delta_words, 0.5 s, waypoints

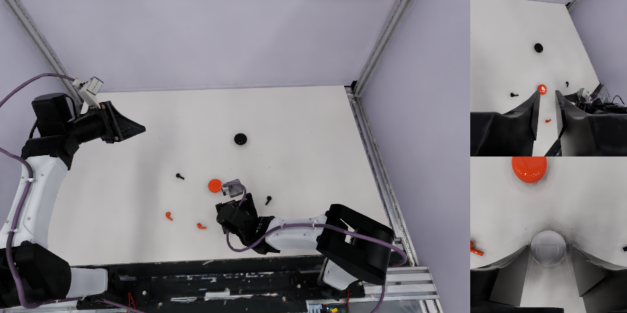R 0 897 307, -27 65 71, 93 -1 36, 62. L -260 622 453, 69 34 64, 68 -61 -41, 22. Camera 918, 0 86 50, 100 0 0

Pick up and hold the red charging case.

R left 2 up 50 away 1 ccw 3 open 1 L right 0 close 1
